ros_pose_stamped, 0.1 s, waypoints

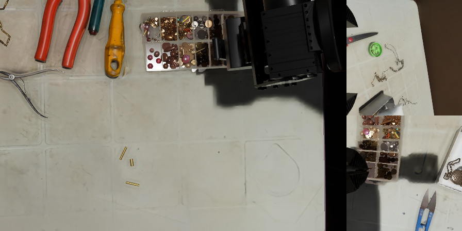R 387 -151 34, 0 0 -100, 13 -99 0, 2. L 471 339 155, 79 -21 -58, -27 -96 -2, 94. Camera 311 -3 727, -1 -9 -100, 0 -100 9
right_pose: {position: {x: 0.3872, y: -0.1514, z: 0.0339}, orientation: {x: 0.998, y: 0.066, z: -0.002, w: 0.001}}
right_gripper: {position: 0.0018}
left_pose: {position: {x: 0.4710, y: 0.3385, z: 0.1551}, orientation: {x: 0.881, y: -0.123, z: 0.454, w: 0.054}}
left_gripper: {position: 0.0944}

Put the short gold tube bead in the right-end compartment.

right_pose: {position: {x: 0.3906, y: -0.1544, z: 0.0291}, orientation: {x: 1.000, y: 0.028, z: -0.002, w: 0.001}}
right_gripper: {position: 0.0000}
